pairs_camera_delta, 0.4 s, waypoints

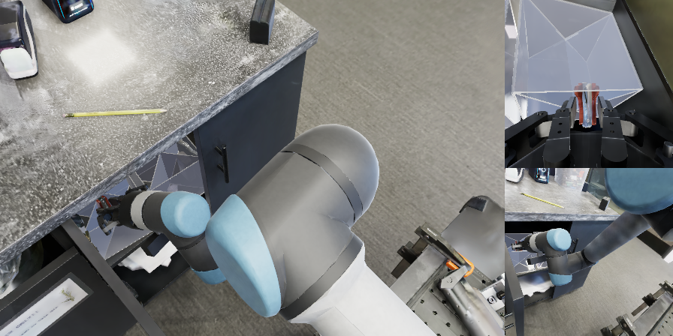R -303 84 1019, -68 2 73, -57 61 -55, 26. Camera 714, 0 -50 -86

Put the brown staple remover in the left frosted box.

position x=-1 y=+5 z=+9 rotation rx=-0.9 ry=+1.7 rz=-0.8 grip=-25
